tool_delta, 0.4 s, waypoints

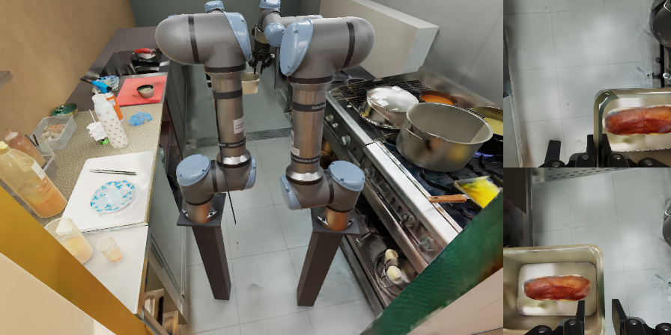R 22 494 1196, -14 95 29, 99 12 10, 28. L -122 534 1198, 11 99 1, 99 -11 11, 8. Camera 800, -1 69 73, 100 2 0

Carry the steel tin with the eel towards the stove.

R502502525500500500501 L499500500500500500492
